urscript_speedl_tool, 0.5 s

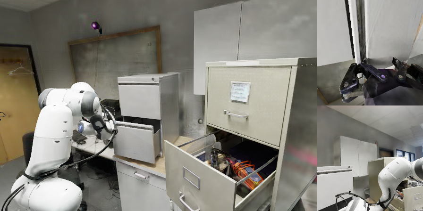R -359 498 1186, 37 44 82, -19 90 -40, 88. Camera 768, -1 25 97, 100 4 0

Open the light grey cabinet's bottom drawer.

speedl(in_tool([0.000, 0.022, -0.030, -0.02, -0.01, -0.01]), a=5)
rq_move(0)
